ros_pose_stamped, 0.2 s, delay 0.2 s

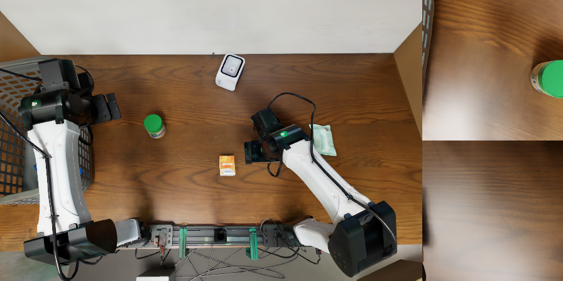R 253 -147 110, 17 3 -99, 6 -100 -2, 82. L 324 333 278, 41 12 -90, 32 -95 2, 92. Camera 19 18 871, 35 0 -94, -1 -100 0
right_pose: {position: {x: 0.2532, y: -0.1475, z: 0.1099}, orientation: {x: -0.996, y: -0.028, z: -0.085, w: 0.011}}
right_gripper: {position: 0.0823}
left_pose: {position: {x: 0.3237, y: 0.3327, z: 0.2782}, orientation: {x: -0.962, y: -0.159, z: -0.219, w: 0.025}}
left_gripper: {position: 0.0918}

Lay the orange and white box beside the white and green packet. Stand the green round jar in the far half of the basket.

right_pose: {position: {x: 0.2486, y: -0.1093, z: 0.1180}, orientation: {x: -0.995, y: -0.006, z: -0.097, w: 0.005}}
right_gripper: {position: 0.0818}
left_pose: {position: {x: 0.3334, y: 0.2934, z: 0.2447}, orientation: {x: -0.976, y: -0.080, z: -0.204, w: 0.012}}
left_gripper: {position: 0.0925}
